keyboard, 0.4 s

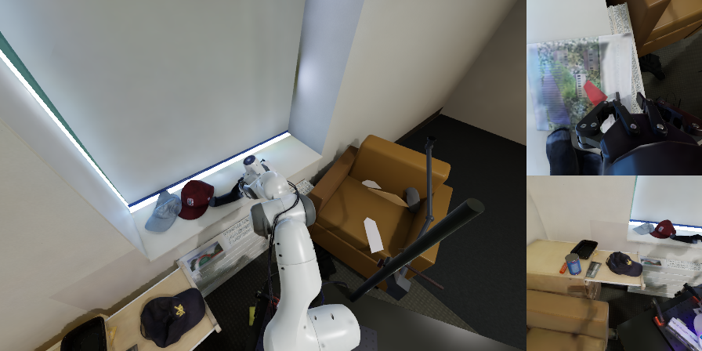R 31 1016 837, 29 93 20, 46 5 -89, 43. Camera 1034, 0 73 69, 100 0 0

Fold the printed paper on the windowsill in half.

-
